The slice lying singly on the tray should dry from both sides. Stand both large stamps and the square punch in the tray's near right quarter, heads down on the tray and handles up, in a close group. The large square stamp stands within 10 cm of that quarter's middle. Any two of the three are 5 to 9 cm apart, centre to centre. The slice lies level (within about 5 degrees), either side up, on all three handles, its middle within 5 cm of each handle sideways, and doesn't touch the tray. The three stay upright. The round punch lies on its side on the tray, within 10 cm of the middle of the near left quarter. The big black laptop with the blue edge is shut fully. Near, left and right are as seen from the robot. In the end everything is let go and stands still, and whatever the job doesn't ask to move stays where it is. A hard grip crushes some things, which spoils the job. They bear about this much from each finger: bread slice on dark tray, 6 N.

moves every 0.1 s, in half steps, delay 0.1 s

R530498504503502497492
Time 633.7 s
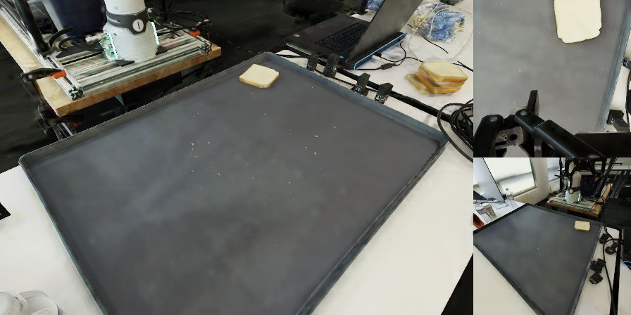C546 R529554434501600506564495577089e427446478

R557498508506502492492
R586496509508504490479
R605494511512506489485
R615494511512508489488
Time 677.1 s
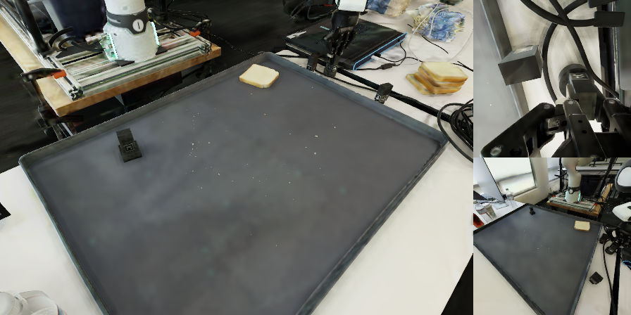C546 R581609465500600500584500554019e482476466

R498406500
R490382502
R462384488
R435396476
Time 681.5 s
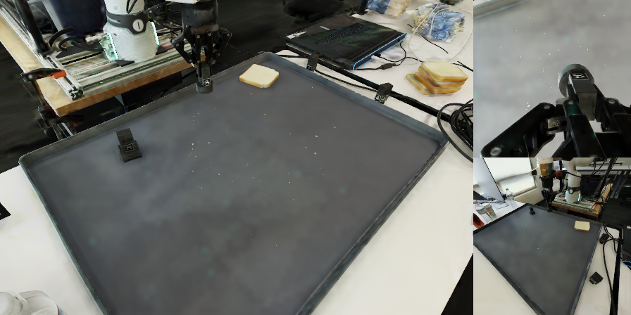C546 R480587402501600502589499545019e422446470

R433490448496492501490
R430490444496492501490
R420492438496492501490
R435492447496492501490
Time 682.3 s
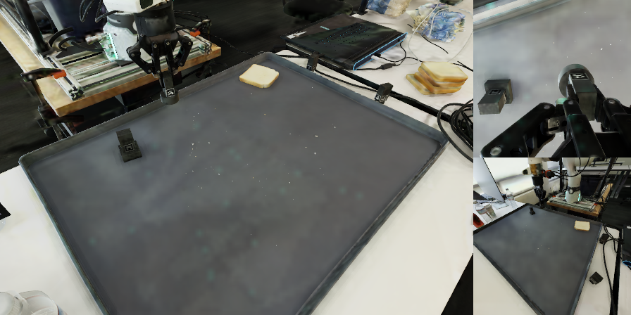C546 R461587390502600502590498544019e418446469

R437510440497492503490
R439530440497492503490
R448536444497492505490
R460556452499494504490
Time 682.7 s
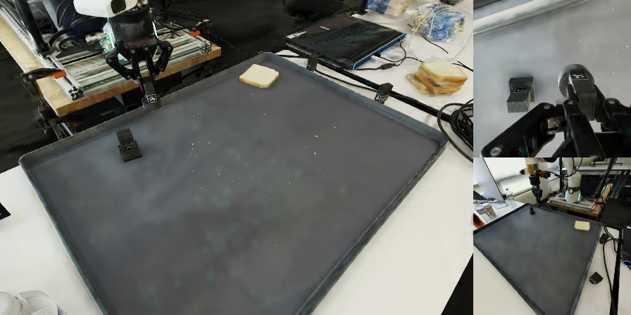C546 R452590385503600501590497544019e419447466

R477564460499494504490
R486562464499494504490
R491560467499492506490
R495552470499492504490
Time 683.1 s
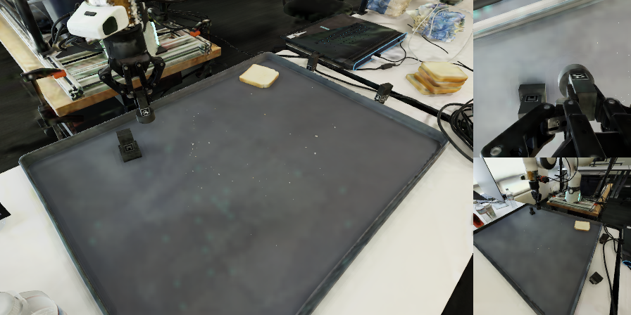C546 R449598384502600501590498543019e424448460

R501542469499492504490
R504536470499492504490
R506530472498492502490
R506528472498494502490
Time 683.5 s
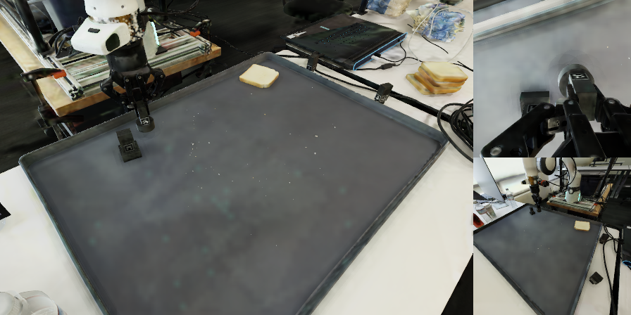C546 R448603383501600501590498544019e428450455

R504524472498494502490
R504522472498492502490
R504522474498492502490
R504520474498492502490
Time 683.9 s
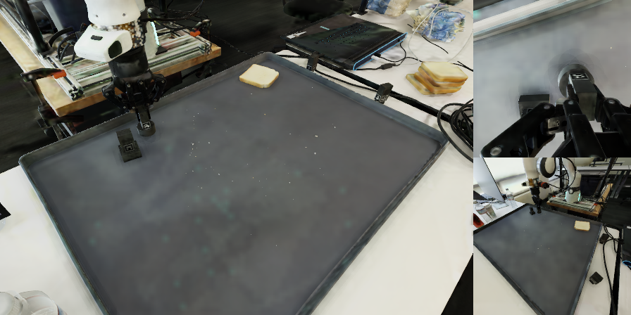C546 R448606383501600501590499544019e431451452

R504516474498492502490
R504512474498494500490
R504508474498494500490
R502506475498494500490
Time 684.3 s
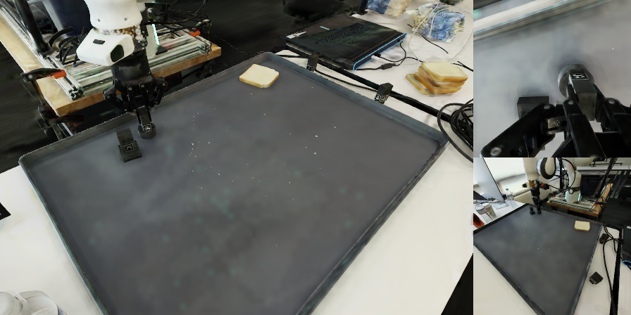C546 R448607383501600500590499544019e432451451

R502506475498492502490
R502506475498492502490
R501506479500494502490
R499506486
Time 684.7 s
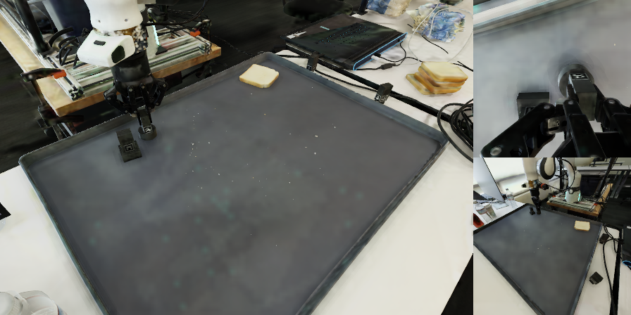C546 R449607381501600500589500546019e433452450

R498504492
hold
hold
R501496504
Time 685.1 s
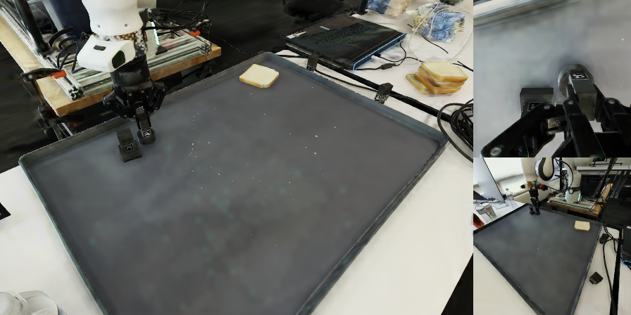C546 R449608379500600500588500547019e434453448

R501496506
R501496506
R501496506
R501496506
R501496506
R501496504
R501496504
R502494502
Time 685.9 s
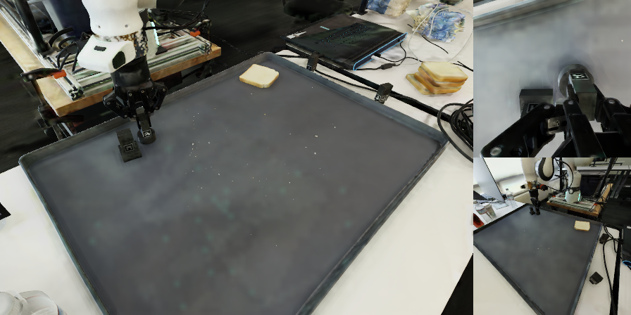C546 R449608380500600500589500546019e434453448

R502496502
hold
hold
hold
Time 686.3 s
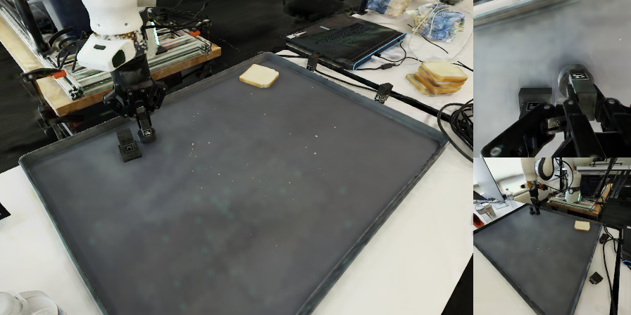C546 R449608380500600500589500546019e434452449

hold
R498500502500500500517
R498500502500500500517
R498500502500500500517
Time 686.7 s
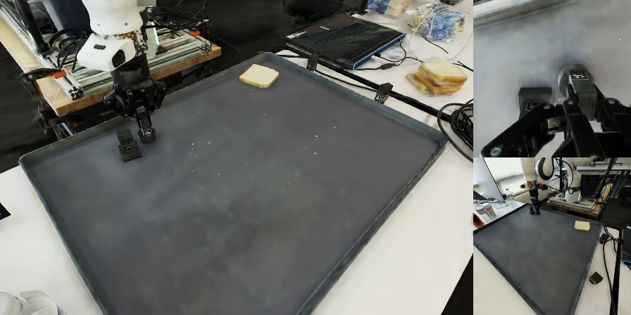C546 R449608380500600500589500546027e434452449

R498500502500500500509
hold
hold
hold
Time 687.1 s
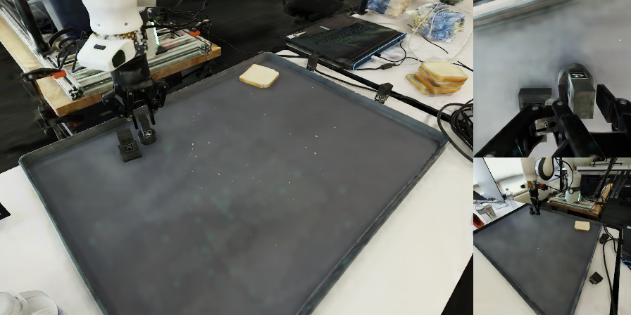C546 R449608380500600501589500546037e433452450

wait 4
R500474498
R500446498
R520410506
R542382513498502498500
R570402521
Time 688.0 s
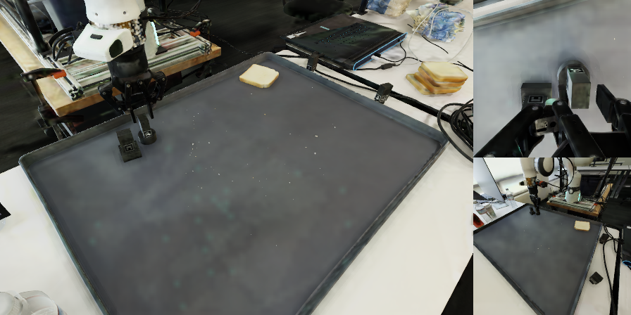C546 R450599380500600501588499547037e428450455

R584432528495504497500
R592466535496504499500
R566492528
R565502526497504505506
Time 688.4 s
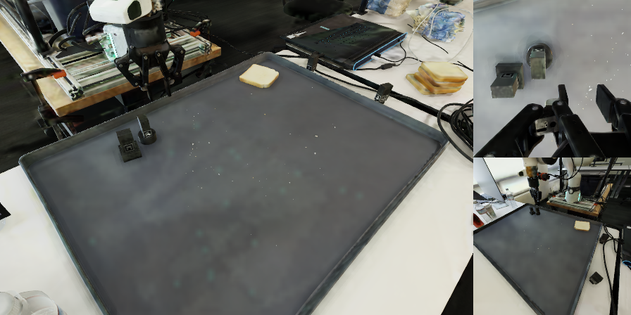C546 R464589384504600499588497547037e423447464

R570506521497504505506
R583504522495504503506
R569506513495504503500
R572506510494504501500
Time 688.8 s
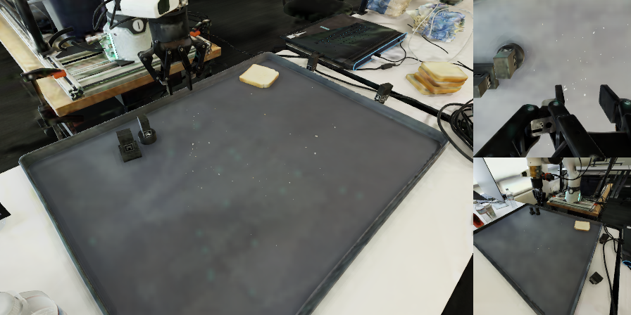C546 R474589389503600499589498546043e424447465

R579506505494504501500
R592506506492504502500
R578510501494502501500
R582512502494502501504
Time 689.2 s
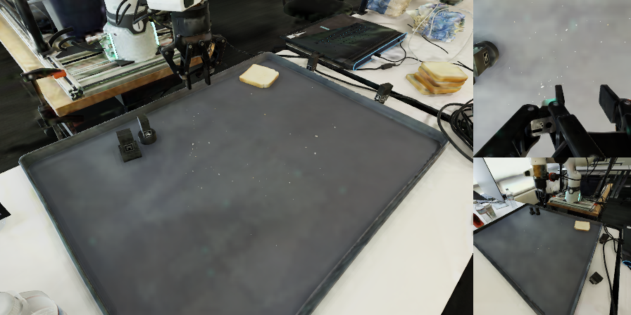C546 R484588393504600498589498546043e427447465

R586516501492504502500
R599516504492504502500
R582516502494504501500
R587518503494504501500
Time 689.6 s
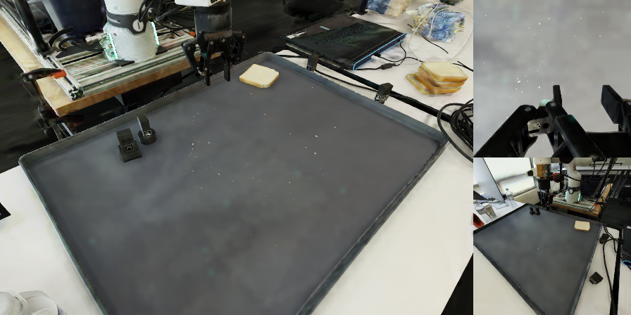C546 R494588396504600496589498545047e430448464

R591518502494504501500
R602516506492504500500
R585518503494502501500
R589518504494502501506
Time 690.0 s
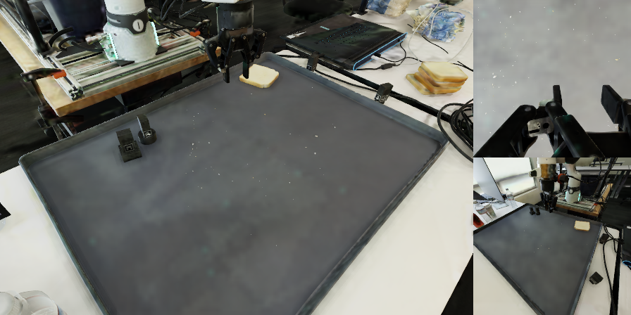C546 R505587399504600494590499545047e435449463

R594520505494502501506
R605518509494504499500
R586520507494504501500
R589520511
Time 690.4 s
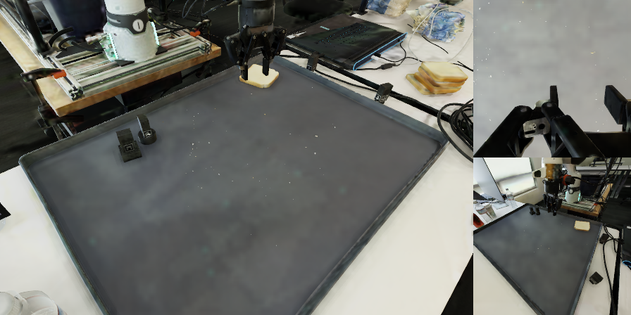C546 R517587402505600493590498544053e440450462

R592520510494502501500
R604520513
R587520511
R587522513497504503500
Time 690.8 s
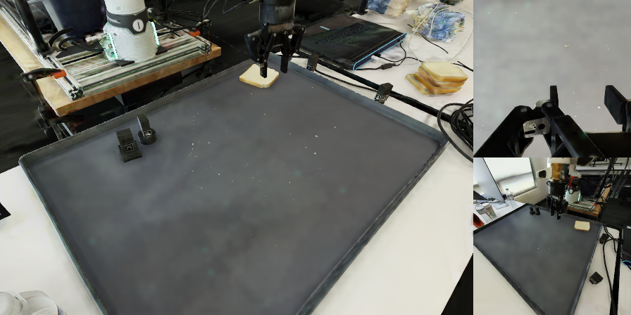C546 R528587405507599491590498544053e445452461

R591522514497504503500
R601520518497504503500
R584522516497504503500
R588522517497504505507
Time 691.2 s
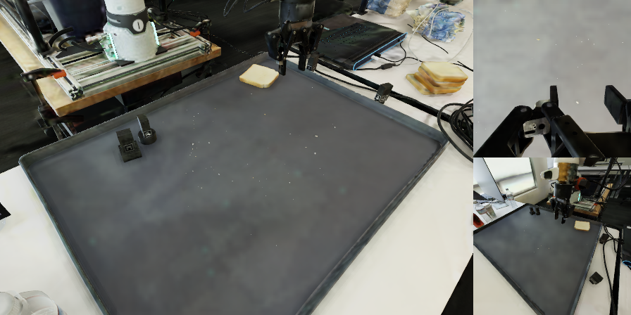C546 R539587408508599489590497543053e450454460

R592524516497504505507
R603522520495504503505
R586524515497502503500
R588526517497502503500
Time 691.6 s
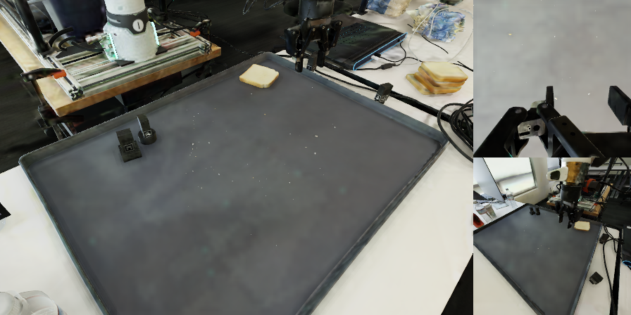C546 R550586411508599488590498543060e456457459

R592526518495504503500
R603524520495504503500
R586526517495504505500
R588528519497504505505
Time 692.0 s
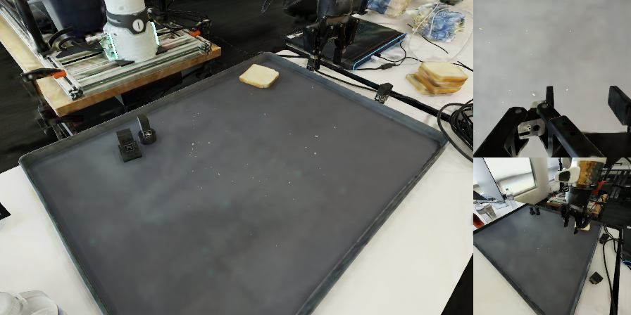C546 R561586414509599487591498542060e462460459

R593528520495504503505
R603526522495504503500
R586528519495502503500
R591530520495502503500
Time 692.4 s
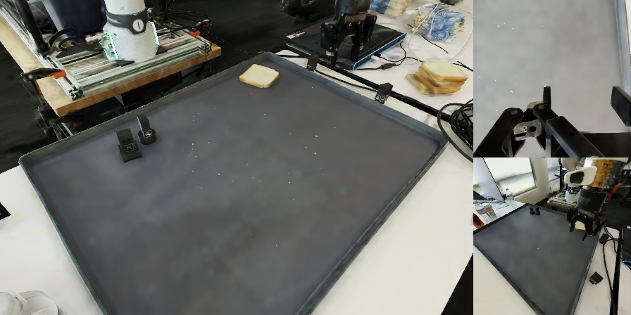C546 R572586418509599486591498542065e468464460

R595530520495504503500
R606530523494504501500
R588530519496504501500
R589532521495504503505
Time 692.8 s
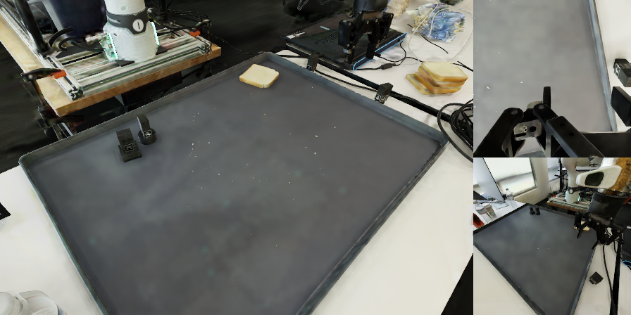C546 R583586421509598485591498542065e474469460

R584532518495504503505
R584530520495504503500
R580532519494504501500
R569532515494504501500
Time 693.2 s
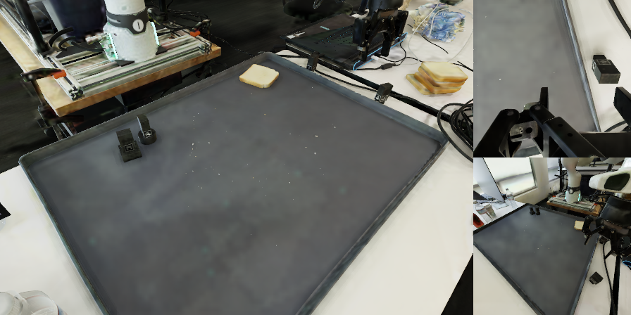C546 R593585423509598484591498541070e480475461

R558534511495504503500
R549532509495502503500
R545532508
R541530509
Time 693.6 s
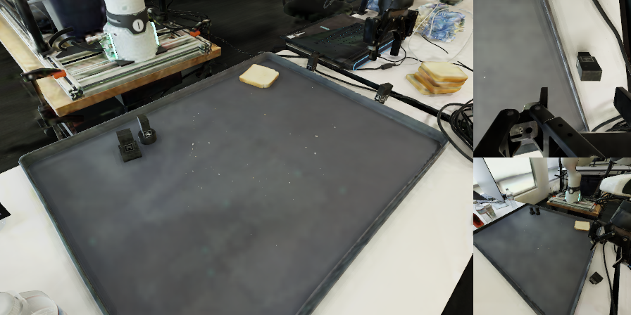C546 R599586425510598483591498541070e483479461

R537530510
R535530510
R533532511
R529532510
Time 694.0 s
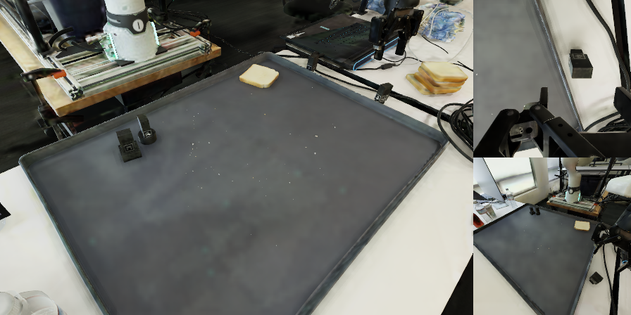C546 R602585425510598483591498541070e485481461

R523532509
R518532508
R514532509
R514532509
